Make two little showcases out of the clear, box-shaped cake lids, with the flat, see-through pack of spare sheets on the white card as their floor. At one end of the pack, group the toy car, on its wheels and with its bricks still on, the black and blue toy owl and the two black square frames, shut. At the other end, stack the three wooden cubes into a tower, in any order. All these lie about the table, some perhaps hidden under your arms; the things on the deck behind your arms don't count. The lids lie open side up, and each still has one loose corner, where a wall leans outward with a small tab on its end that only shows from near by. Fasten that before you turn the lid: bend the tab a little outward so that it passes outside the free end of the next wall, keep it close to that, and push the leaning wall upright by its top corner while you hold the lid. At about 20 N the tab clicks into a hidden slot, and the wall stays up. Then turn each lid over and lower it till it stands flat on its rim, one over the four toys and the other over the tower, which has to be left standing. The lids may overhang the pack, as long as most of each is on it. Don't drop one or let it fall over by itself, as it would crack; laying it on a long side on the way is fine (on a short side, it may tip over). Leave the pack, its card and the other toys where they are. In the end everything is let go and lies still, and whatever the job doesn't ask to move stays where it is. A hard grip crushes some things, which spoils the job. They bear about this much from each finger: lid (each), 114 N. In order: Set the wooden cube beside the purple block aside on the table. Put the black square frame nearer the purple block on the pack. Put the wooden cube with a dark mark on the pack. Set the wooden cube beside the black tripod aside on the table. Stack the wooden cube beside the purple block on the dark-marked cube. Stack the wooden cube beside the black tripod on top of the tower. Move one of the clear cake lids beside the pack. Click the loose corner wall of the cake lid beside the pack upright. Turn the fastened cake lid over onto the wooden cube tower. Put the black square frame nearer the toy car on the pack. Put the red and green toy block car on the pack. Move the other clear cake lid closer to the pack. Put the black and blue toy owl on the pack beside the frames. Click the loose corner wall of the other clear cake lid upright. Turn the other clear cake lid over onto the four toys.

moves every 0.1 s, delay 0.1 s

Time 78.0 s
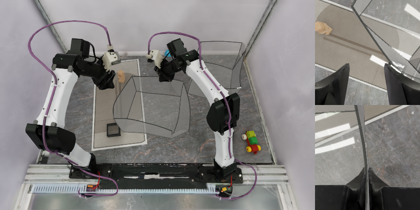C561 R501696397434572521527497596003 L450676378558574534545505411054

R483512501496485507498 L527509453491514499500
R486517496495487506498 L529508454492515499500
R489517493494488506498 L528509458492514499500
R491515490494490506498 L529511457491515499500
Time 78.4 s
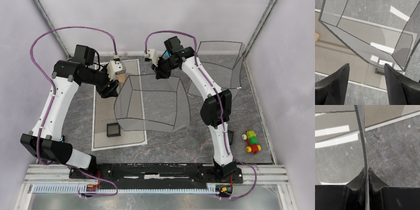C561 R497700402431570516518495598003 L457674366561574527535506406054

R493511489495492506498 L529511457491515500500
R494506488495494506498 L529511459491514500500
R494508488495495505498 L528512461491513500500
R495507487495495505498 L524513465491511500500
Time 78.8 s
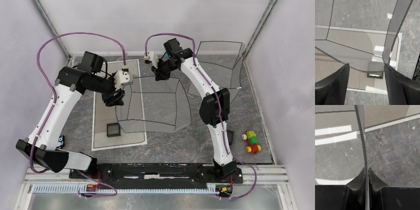C561 R496703403430570513515496599003 L465673355565574518521506402054

R495506487495495504498 L521513470491509501500
R496505487495495504498 L518513475492508501500
R496503487496495504498 L513513483492505501500
R496504487496495504498 L510515486492504502500
